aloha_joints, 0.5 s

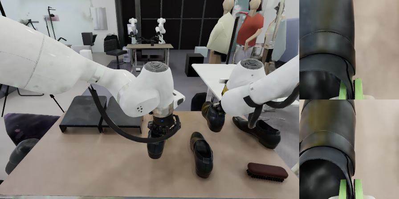R joints 2 -2 2 -134 -14 159 25, 608 -366 141, 45 -5 -89, -8 -100 2, 6. L joints -19 9 -31 -117 18 139 -52, 434 -63 138, 25 -13 -96, -14 -99 10, 6. Camera -101 -7 601, 88 2 -47, 2 -100 0
[-0.328, 0.150, -0.537, -2.043, 0.307, 2.424, -0.900, 0.07, 0.038, -0.031, 0.041, -2.344, -0.249, 2.784, 0.434, 0.07]

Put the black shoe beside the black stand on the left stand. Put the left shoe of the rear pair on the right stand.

[-0.213, -0.111, -0.438, -2.261, 0.134, 2.511, -0.666, 0.00, 0.131, -0.050, 0.194, -2.274, -0.503, 2.709, 0.846, 0.00]
